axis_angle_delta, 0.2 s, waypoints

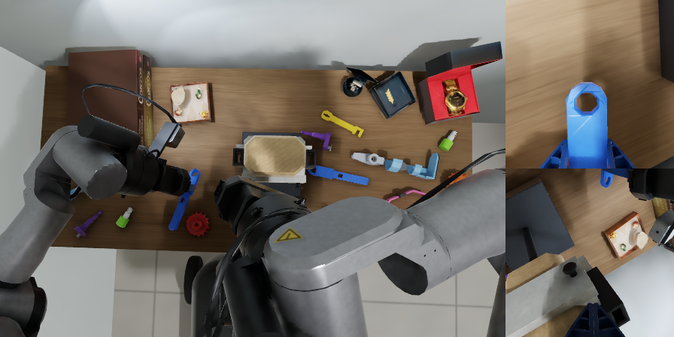R 304 30 327, 32 24 -91, 33 88 35, 0. L 300 180 80, -9 -36 -93, -19 -91 37, 25. Camera 292 5 858, 6 4 -100, 1 -100 -4

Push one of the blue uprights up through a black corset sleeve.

right position: 0.0 0.0 0.0; rotation: 0.56 0.53 -0.63 0.1
left position: -0.1 -1.0 0.6; rotation: -0.36 0.72 0.59 9.3; gripper: 1.1
